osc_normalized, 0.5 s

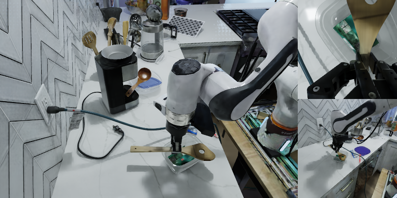R 553 91 78, 0 1 -100, 28 96 1, 18. Camera 730 491 688, -15 -74 -66, -98 21 0

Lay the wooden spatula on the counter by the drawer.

[0.000, 0.000, -0.002, 0.000, 0.000, 0.000, 1.00]
